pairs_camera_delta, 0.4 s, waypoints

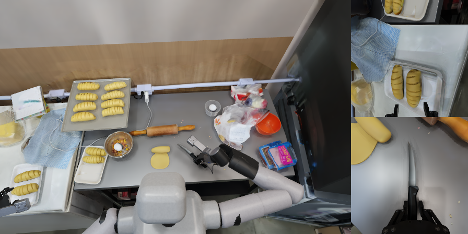R 123 238 1175, -31 23 92, 69 -61 38, 23. L -756 366 946, -15 -9 98, 20 97 12, 55. Camera 1144, 0 -54 -84

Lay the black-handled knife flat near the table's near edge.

R: position x=-1 y=+7 z=+8 rotation rx=-0.3 ry=-0.1 rz=-0.3 grip=-23 | L: position x=+0 y=+0 z=+0 rotation rx=+0.1 ry=-0.1 rz=-0.1 grip=-1
